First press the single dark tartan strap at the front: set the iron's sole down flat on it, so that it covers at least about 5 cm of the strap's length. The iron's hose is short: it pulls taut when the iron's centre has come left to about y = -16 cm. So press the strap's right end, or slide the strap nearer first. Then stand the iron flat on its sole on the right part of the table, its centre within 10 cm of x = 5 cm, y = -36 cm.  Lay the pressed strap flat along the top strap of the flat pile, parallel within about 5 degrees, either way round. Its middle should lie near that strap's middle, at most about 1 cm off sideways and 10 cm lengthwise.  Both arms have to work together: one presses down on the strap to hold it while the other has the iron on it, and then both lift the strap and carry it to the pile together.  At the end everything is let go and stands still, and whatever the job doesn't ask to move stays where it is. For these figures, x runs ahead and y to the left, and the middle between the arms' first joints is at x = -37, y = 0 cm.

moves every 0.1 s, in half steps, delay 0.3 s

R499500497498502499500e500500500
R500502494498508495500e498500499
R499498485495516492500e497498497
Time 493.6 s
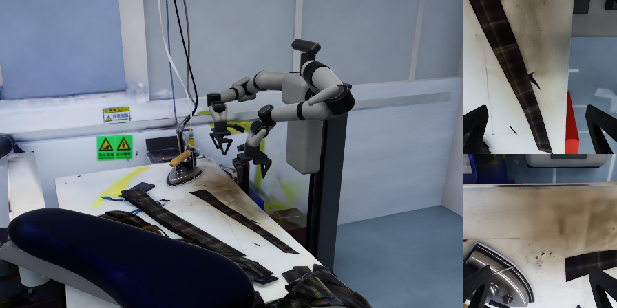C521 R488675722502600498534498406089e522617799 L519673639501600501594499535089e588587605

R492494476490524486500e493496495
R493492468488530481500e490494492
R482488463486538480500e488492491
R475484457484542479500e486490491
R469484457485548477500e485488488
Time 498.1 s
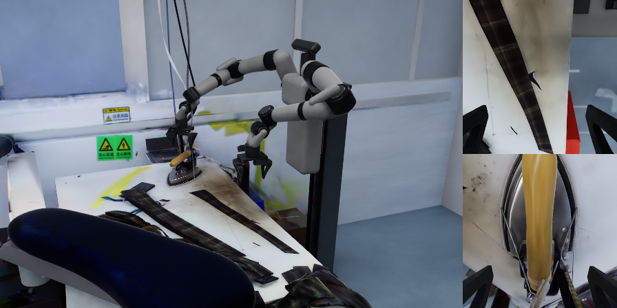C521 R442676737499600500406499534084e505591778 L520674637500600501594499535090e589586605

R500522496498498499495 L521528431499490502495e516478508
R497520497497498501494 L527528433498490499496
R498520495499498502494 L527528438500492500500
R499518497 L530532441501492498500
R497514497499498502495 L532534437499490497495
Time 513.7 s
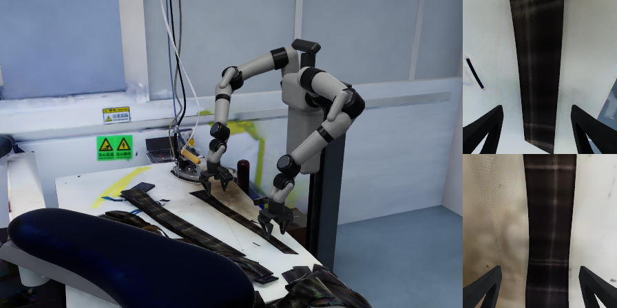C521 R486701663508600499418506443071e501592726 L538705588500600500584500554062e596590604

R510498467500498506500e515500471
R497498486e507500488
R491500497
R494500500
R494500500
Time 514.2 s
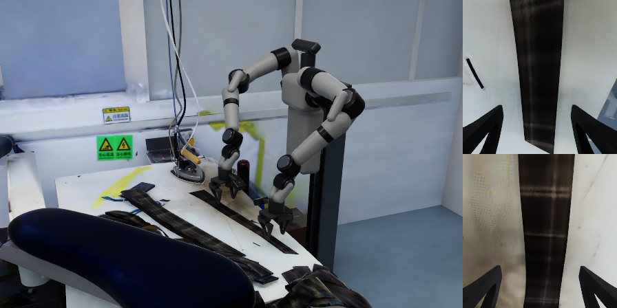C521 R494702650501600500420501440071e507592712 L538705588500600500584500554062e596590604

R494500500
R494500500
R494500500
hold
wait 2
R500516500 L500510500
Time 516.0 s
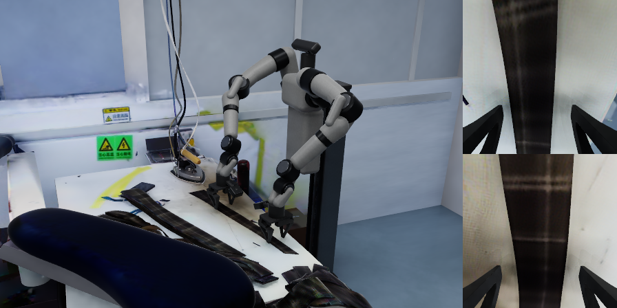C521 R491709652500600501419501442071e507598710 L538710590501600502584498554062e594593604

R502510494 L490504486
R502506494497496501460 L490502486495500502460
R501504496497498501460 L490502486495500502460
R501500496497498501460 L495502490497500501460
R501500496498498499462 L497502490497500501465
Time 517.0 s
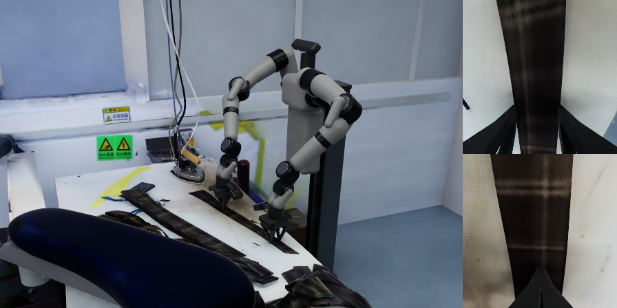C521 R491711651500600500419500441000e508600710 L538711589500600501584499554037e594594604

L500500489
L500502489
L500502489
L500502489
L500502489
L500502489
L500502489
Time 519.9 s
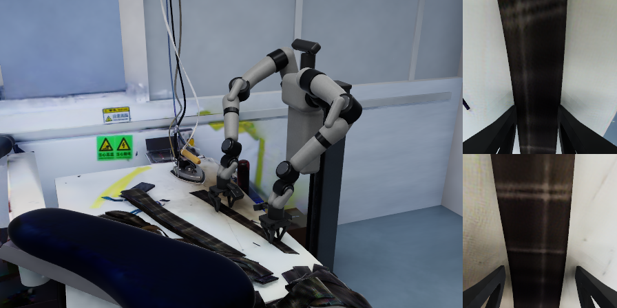C521 R492712651500600500420500440064e508600710 L538711589500600501584499554037e594594604

R497504501497500501460
R497502501497500501460
R497502501499500502460
R497502501500500500460
R497502501
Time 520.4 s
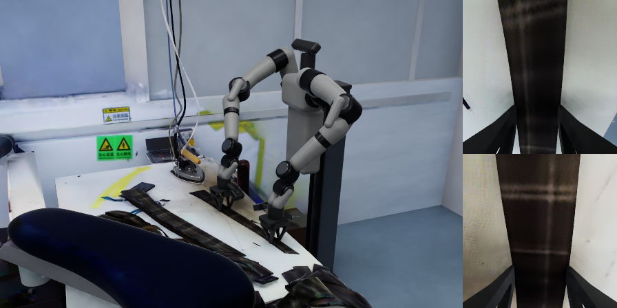C521 R492712651500600500420500441046e508600710 L538711589500600501584500554037e594594604

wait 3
R494482500 L495482496
R488462498 L491464497
R462440493496500505490 L465444496496500505490
R437428485492498510490 L445430486492498510490
R425446485491498514490 L433446486489498513490
R419466483489496517490 L428466486488496515490
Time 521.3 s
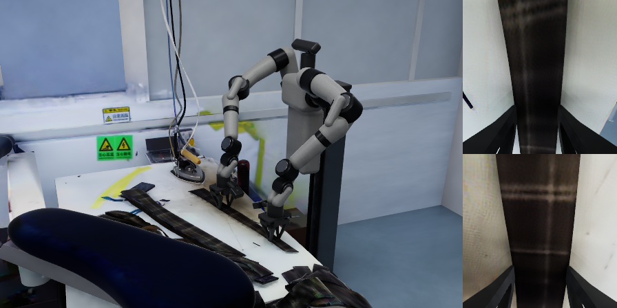C521 R491709652500600500420500440046e507598711 L536708590500600500584500554036e594593604

R422478486489496517490 L431482490490498516490
R425482485488498515490 L429484491489498517490
R421484482487498517490 L428484486487498517490
R422484486489498517490 L429486489487498517490
R422484486489498517490 L429488489488498515490
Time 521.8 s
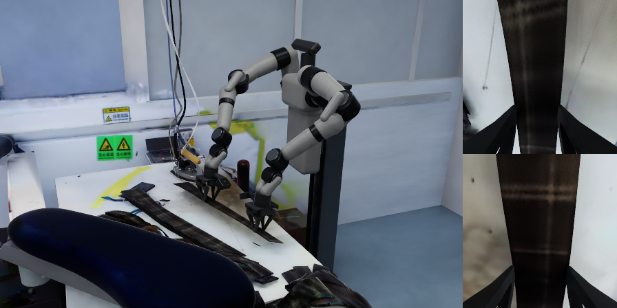C521 R475700649490599492422487439046e507593712 L522700588490599492582513556036e591592604

R419484483487498517490 L428488488487498517490
R421484482487498517490 L430486487487498517490
R425488483488498515490 L432490488488498515490
R423488484487498517490 L428492488488498515490
R425490485487500517490 L431494492488498515490
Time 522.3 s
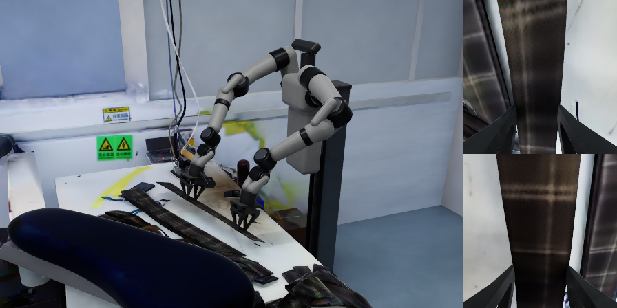C521 R457698646478596483426472438046e507596712 L506698586478596483578528556036e585598603

R428494486490498516490 L434498493488498515490
R433496486489498513490 L440498491491498514490
R443498487491500512490 L448500491491498512490
R457500490493500508490 L457500495493500508490
R481502493 L478502496
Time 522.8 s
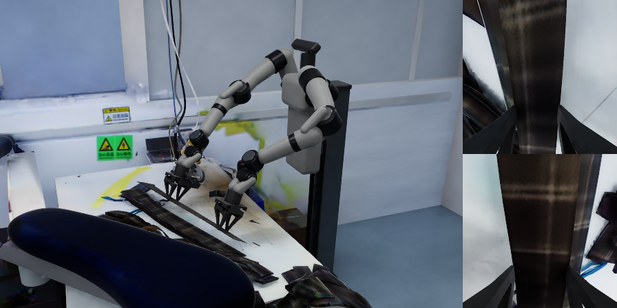C521 R440697642468591473432458440046e508603708 L490697584468591473572542555036e578605604

R476494489494500504490e465516536 L481500493496498505490
R469492497496502505490 L474498497495498507490
R474494495496500505490 L474498497496500505490
R481498495 L479500499497500503490
R482496496497500503490 L484498496
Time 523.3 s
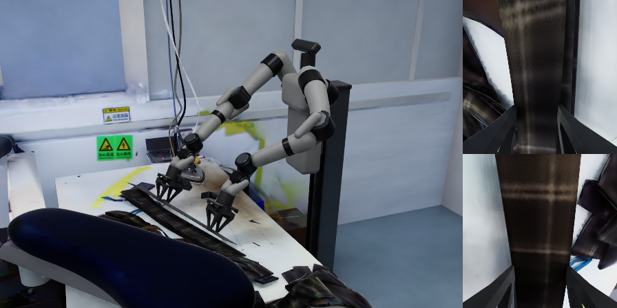C521 R431698640463587468436451441046e507609707 L483698583463587469569549553036e574609606

R485494494 L486498497497500503490
R487492495497500503490 L486498497
R485490494 L486496497499500504490
R485492494497502503490 L487496495
R488490493 L489496494497500503490
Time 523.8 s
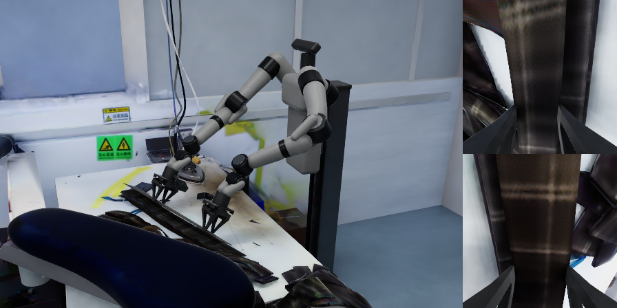C521 R427698640461586467437449442046e504615712 L479698583461586467568551553036e571612607

R492492497 L494498493
R493490495 L496496494
R491488495 L494494493
R493488495 L496492494
R493488495 L496494494
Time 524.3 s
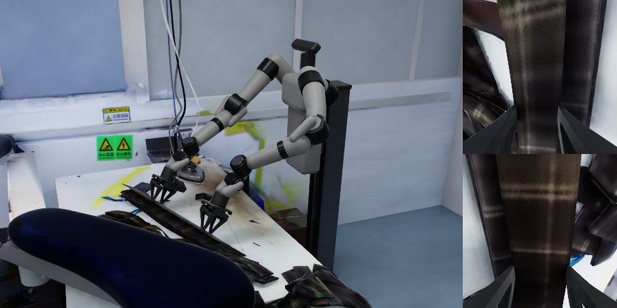C521 R426699640460585466437448442046e504618713 L477699583461585466567552553036e570613607

R495488496 L496494494
R497490497 L498496495
R496492499 L500498496
hold
L502502501
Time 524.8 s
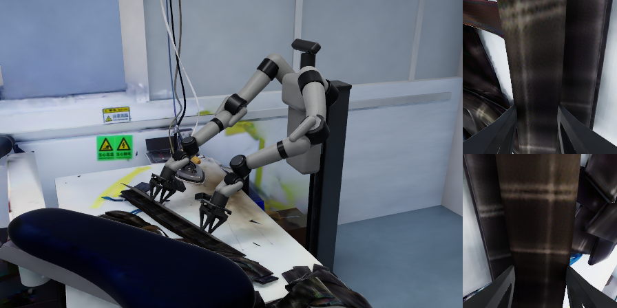C521 R425698640460585466437447443046e504618713 L477698583460585465567553552036e570613607

L504502500
L502502501
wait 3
R506506507 L507508505
R511512510 L510514508
R507510509498500499515 L508512507
R502506505498500499515 L504504508
R499502504499500502514 L500500504
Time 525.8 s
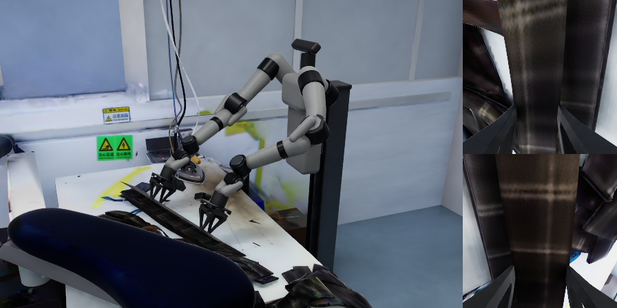C521 R426698640460585466437447443046e504617713 L477698583460584465567553552036e570613607

R503506503 L500498504
R505512504 L500498506
R504512506 L500500506
R503508503 L497500508
R508494507 L498500506
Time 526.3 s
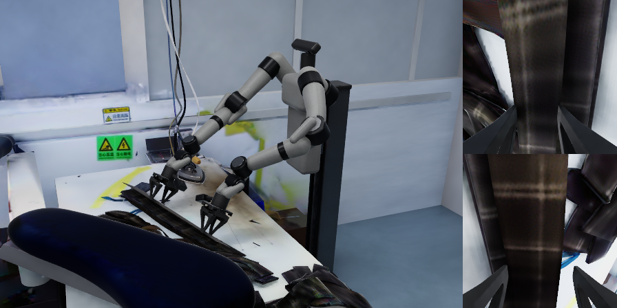C521 R426697640459584465438446443059e504615712 L478700583460585465567553552036e570614607

R512480509 L500500504
R501464513 L500506504510502491490
R492448510 L499510502520502482490
R498456510499500502505e478474547 L498508495522502474490
R504464512499500502505e479480550 L494504493522500476490
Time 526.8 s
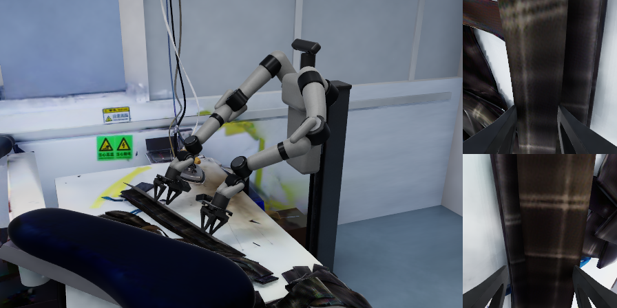C521 R430697641461585465437448443059e504611713 L478700584462586467568551553036e569613608

R504468518 L487500495521500478490
R505472521 L484498492520500480490
R505464515 L484498490520500480490
R508466512 L488500491521500478490
R503480510 L487498495513500488515
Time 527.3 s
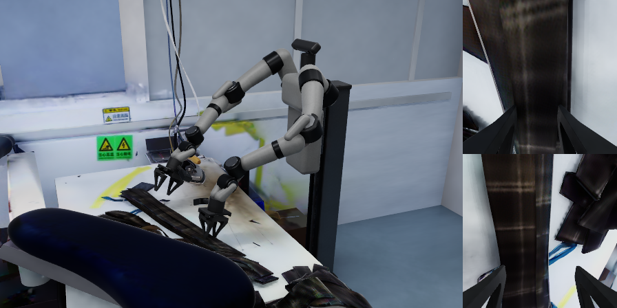C521 R431688643460584465437447443063e501605721 L480705585484598487577521560036e563612610

R497492508 L489494496504498500515
R499500504 L491492495499498502514
R501504503 L495492492
L495492492
L494494493
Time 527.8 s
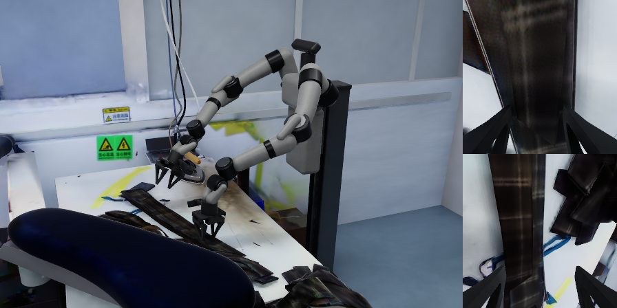C521 R432683645459584465438446443063e500601725 L479706584494600496579508561050e557613613

L495494492
L500480496
L501462496
L504454501500500500509
L507462505500502500509
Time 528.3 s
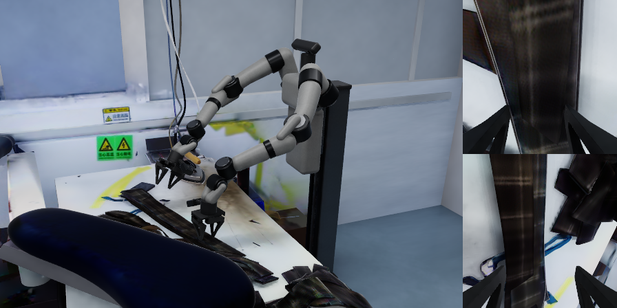C521 R432683645459584465438446443063e500601725 L478705584493600496579508561050e557613613

L513478511501502496505
L516488508
L514490509
L509490510
L509494510
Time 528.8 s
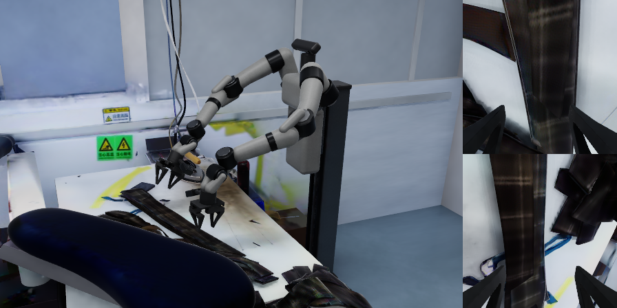C521 R432683645459584465438446443063e500601725 L477695583491599495578510561058e559608611

L512498509
L514498509
L512496509
L509498510
L510502508
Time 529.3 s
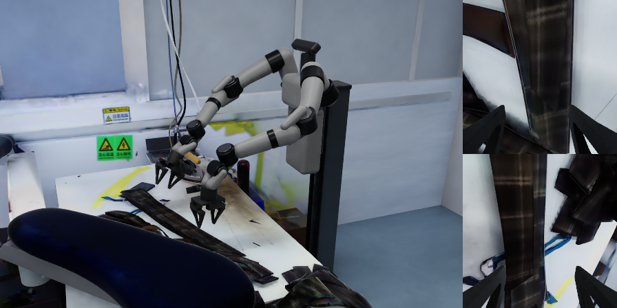C521 R432683645459584465438446443063e500601725 L478692584492600495578510562058e561605610

L511508510
L512508509
L509508510
L510508508
L506506507
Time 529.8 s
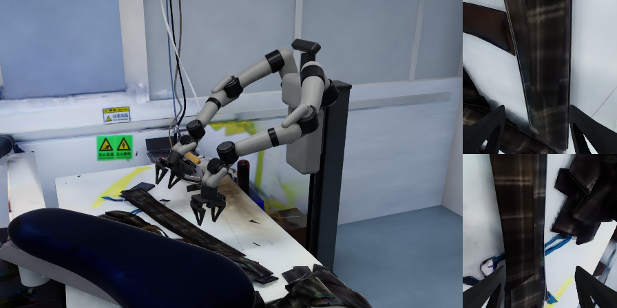C521 R432683645459584465438446443063e500601725 L478690584491600495578510562058e561604610

L503504503
hold
hold
hold
hold
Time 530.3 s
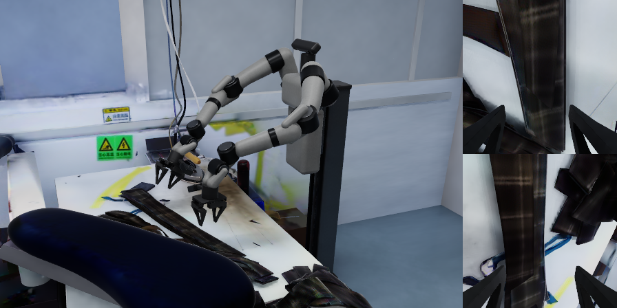C521 R432683645459584465438446443063e500601725 L479691585493600496579508561058e561604609

hold
R515526501504500495460
R528554504506500489460
R528552504506500489460
R528556506508498490470
R519550505507498492486
R518548502507498494500
R518534498504498495500
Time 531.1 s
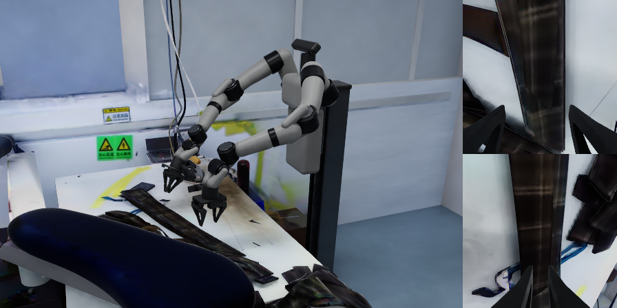C521 R436691646463587467435451443007e500604723 L479691585493600496579508561058e561604609

R512528496502498494500
R503524497
R498524499503498497500
R503522497
R507516494
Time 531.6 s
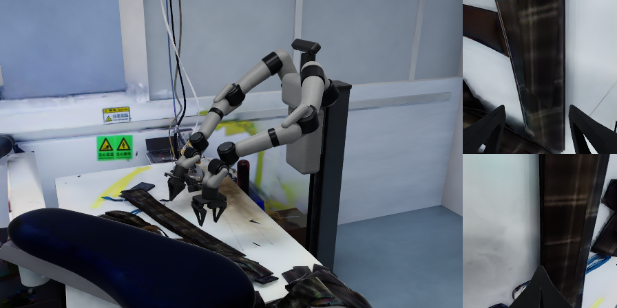C521 R438700647466590471433455440000e502609720 L479691585493600496579508561058e561604609

R505512493501500496500
R501510496
R501510496
R504512495
R503512497
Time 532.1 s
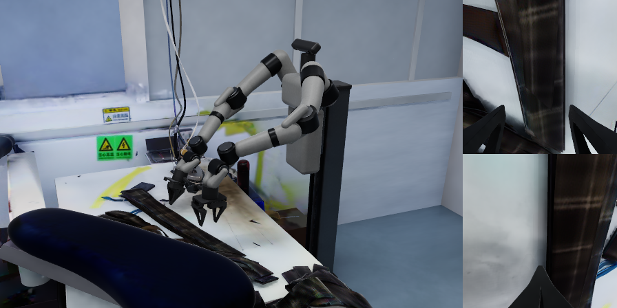C521 R438704647467591473432458440000e503612717 L479691585493600496579508561058e561604609

R501508498
R501504498
hold
hold
hold
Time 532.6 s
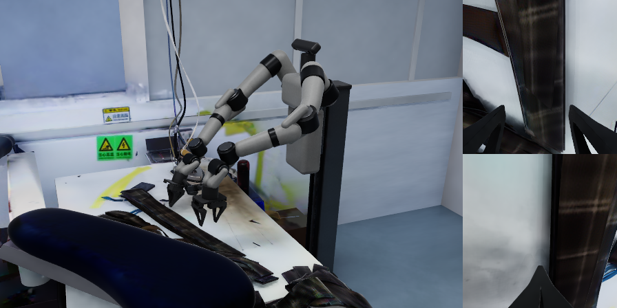C521 R438706646468591473432458440000e504613714 L479691585493600496579508561058e561604609

R496500492
R491502490
R495502490
R502504490
R500504489
R500504494
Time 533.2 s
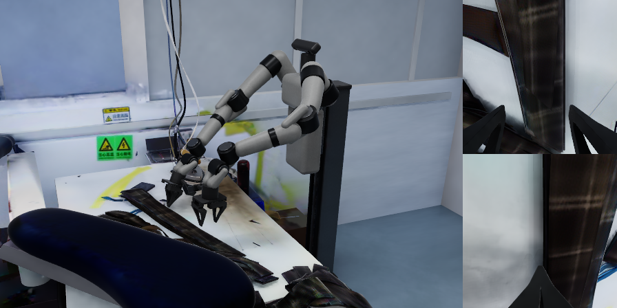C521 R436706646467590473433457440000e505613712 L479691585493600496579508561058e561604609

R501506496
R500504496
R500506496
R500504496
R500506500
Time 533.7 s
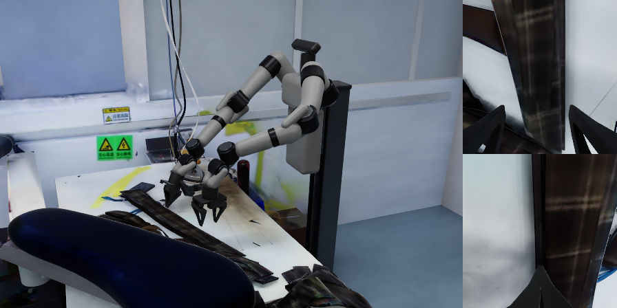C521 R435706644467590473433457440000e506614709 L479691585493600496579508561058e561604609

R500506504
R500504504
R500504504
R500504504
R500504504
